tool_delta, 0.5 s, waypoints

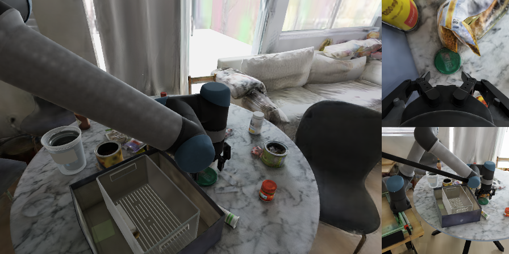R 69 509 481, 0 100 1, 89 -1 46, 85. Camera 557, 1 57 82, 100 -2 0

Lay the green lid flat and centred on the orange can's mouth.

R490503537501500506501
